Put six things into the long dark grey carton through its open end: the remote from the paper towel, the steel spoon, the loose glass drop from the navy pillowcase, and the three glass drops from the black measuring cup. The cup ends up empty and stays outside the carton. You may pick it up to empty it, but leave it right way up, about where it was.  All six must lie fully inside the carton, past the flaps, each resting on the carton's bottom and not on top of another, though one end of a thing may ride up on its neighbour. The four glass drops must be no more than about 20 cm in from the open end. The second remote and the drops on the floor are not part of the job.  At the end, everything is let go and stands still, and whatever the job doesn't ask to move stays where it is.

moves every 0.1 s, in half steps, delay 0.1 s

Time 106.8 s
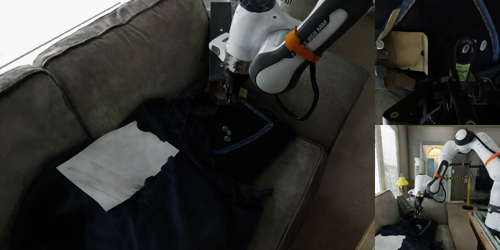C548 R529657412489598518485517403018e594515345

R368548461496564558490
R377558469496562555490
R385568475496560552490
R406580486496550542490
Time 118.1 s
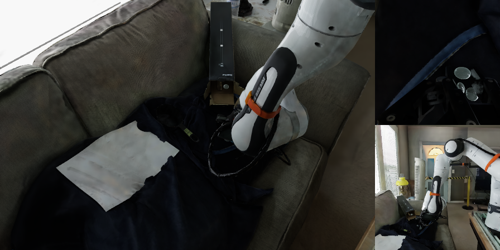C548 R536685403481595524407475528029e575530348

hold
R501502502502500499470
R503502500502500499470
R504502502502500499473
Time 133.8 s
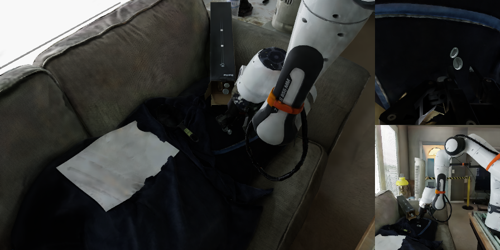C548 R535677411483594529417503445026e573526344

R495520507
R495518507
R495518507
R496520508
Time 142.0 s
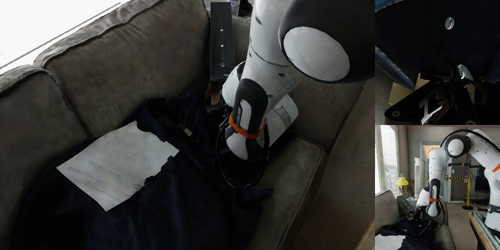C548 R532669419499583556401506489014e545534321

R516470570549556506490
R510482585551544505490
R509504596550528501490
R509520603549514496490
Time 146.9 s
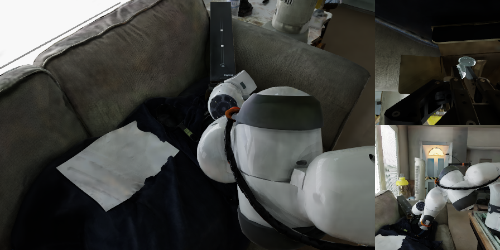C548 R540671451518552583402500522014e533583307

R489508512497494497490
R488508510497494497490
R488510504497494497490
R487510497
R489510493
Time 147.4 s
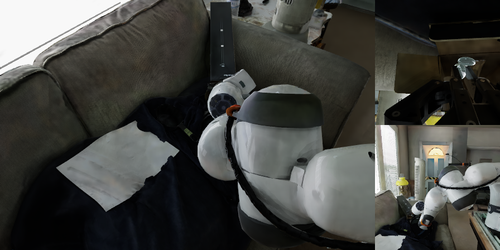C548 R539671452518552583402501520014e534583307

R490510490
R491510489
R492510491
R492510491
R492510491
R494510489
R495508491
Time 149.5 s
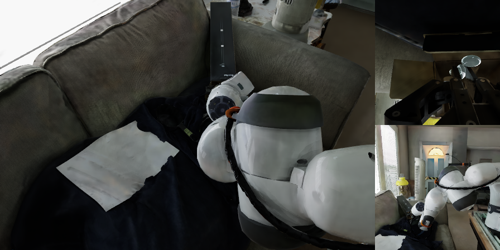C548 R538672451516553583402502518014e533584307

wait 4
R502500499
R503500500
R506500501
R508500501
R508500501
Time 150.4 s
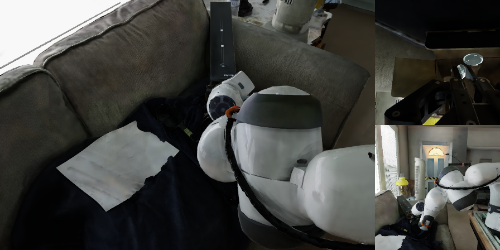C548 R539672451517553583402502519014e534584307

R507500502
R504502502
hold
hold
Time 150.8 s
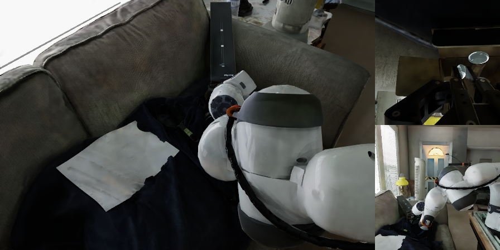C548 R540672452517553583402502519014e534584308

R497504497
R497504497
R497504497
R497504497
R497504497
R499504498
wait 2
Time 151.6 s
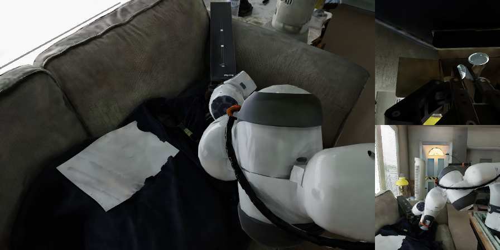C548 R540672451517553583402502518014e534583308

hold
hold
R499500498498500501514
R500500500500500500507
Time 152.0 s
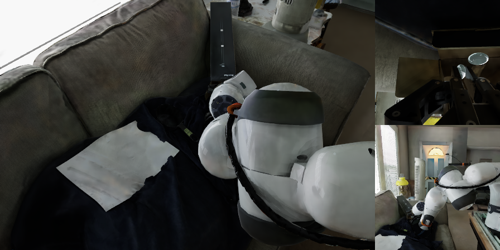C548 R540672452516553583402502518014e534583308

R502500499500500500507
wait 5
R501498494
R500494490
R497488477498500501500
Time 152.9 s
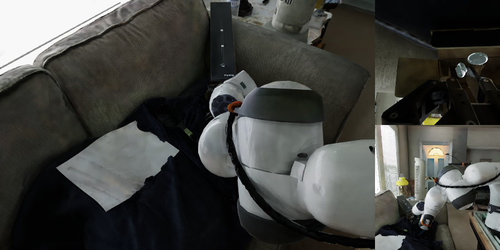C548 R540672451516553583402501518020e534582308

R494482464496502501500
R488478450491504502500
R482476440488506502500
R478484438487510503500
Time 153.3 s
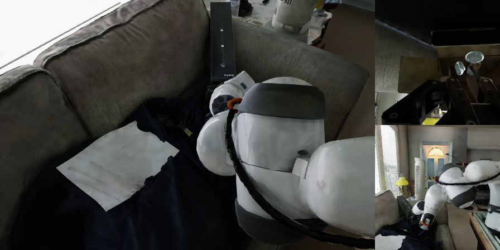C548 R538670447516555582402500518020e532578306

R479492442485512504500
R483508454486512501492
R489518468488512502492
R496524483493512501494
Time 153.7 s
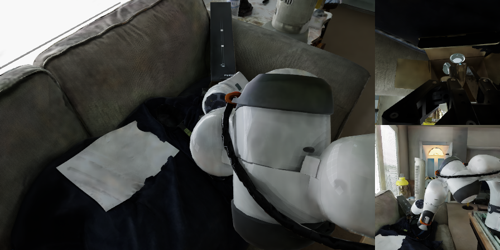C548 R534670441516560579402500521012e531573303

R502530493497510500500
R503526500500508500500
R501524507503508500500
R501520507503508500500
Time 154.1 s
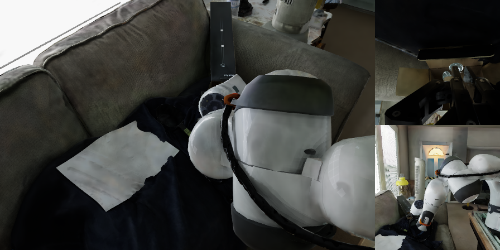C548 R534672439518561577402501522013e530573302

R501516507504506502500
R500510510504506502500
R500506510504506502500
R499506508504506502500
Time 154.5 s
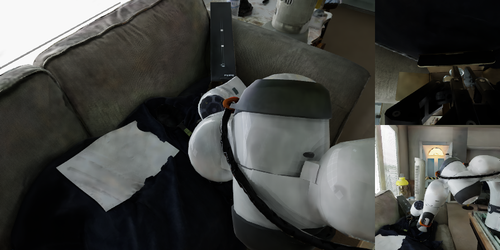C548 R534674439518562577403501522013e530574302

R500506510504506502500
R502504509506506501500
R502500509
R501498504
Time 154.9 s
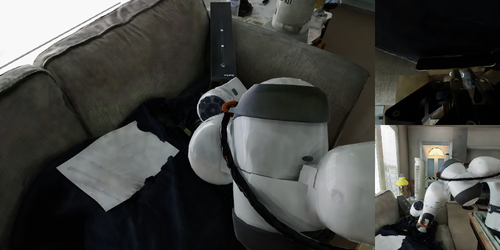C548 R534675440520561577403500525013e531576301

hold
hold
hold
R503496500
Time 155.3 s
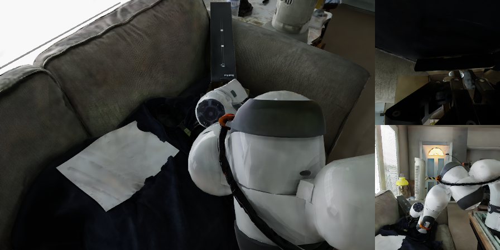C548 R534675440520559578403500525013e531579300

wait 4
R502500499
R503500503
R506498508
R509498514500500500500
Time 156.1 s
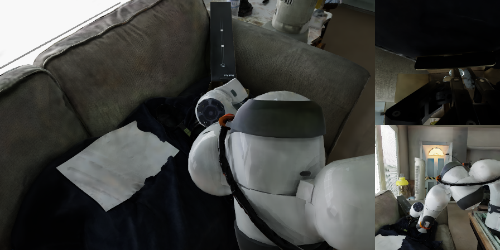C548 R534674441520559578403500525013e531579300

R511496520502500499500
R512494524504498499500
R513494525506498498500
R514496527506496498500
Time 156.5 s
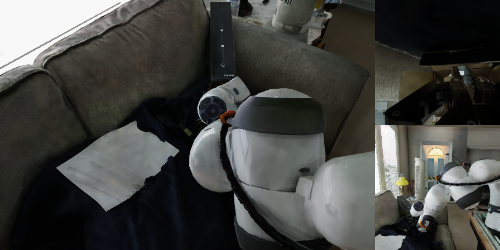C548 R537673443522559578404500527013e531579301

R513498528507494496500
R510498531510492497500
R505498535510490497500
R502498537510488497500
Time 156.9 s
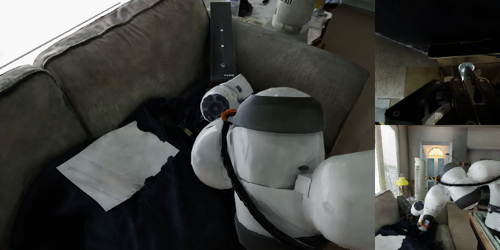C548 R539673445523557579404501527013e532580303

R498500535509488498500
R498502535509488498500
R496504529506490498500
R495504525505490496500
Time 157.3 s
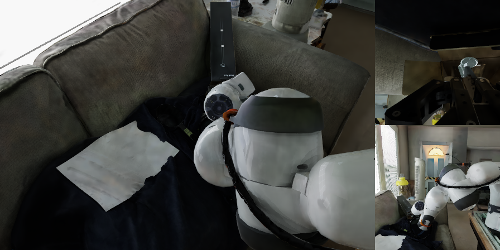C548 R540672449521555581403500526013e532582304

R492506519505490496500
R490506513505490496500
R489504512503490497500
R490504510503490497500
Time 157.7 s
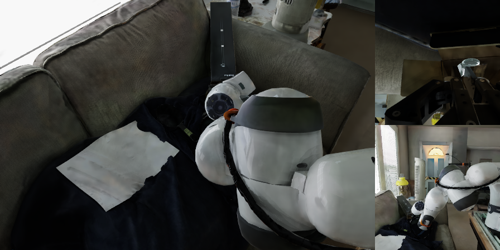C548 R541672450521554581403500525013e533583305

R490504510503492497500
R492504509503492497500
R495504507
R495504504
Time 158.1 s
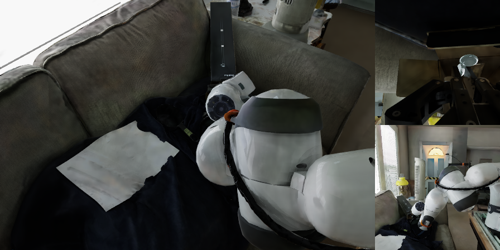C548 R540672451519553583402500522013e533584306

R498504501
hold
hold
hold
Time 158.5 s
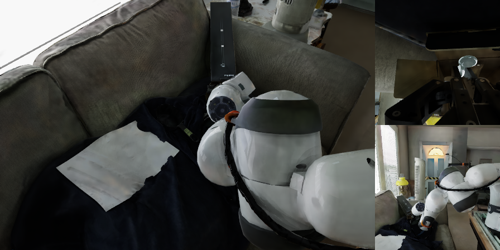C548 R539672451518553583402501521013e533584306

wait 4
R500496497
R501494494497502500500
R500488487493500501500
R499482480491498502500
R497476471488498502500
R494472461485498504500
R492476452483498504511
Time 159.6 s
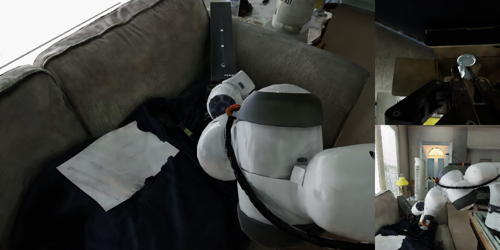C548 R539671451517554582402502519013e533581307

R488480448483498504511
R490488446485500504518
R491492448488500504509
R496496454490500503508
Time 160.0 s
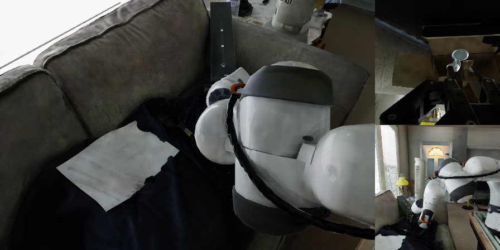C548 R536670447515559580402501518033e532574308

R500498459491500502500
R503496466493500501500
R504494471
R504494473
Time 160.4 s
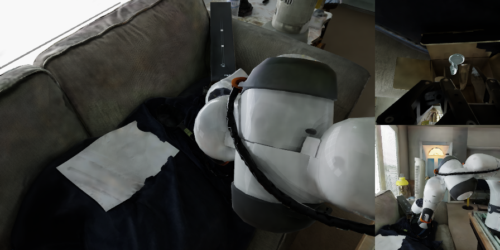C548 R536670445515560579402501518033e532571308

R504494476
R504494476
R504492476
R504492479
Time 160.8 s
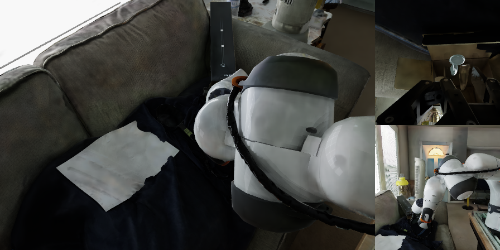C548 R536670444515561578402502517033e532570308

R502494483
R500494490
R499498496
R500500500
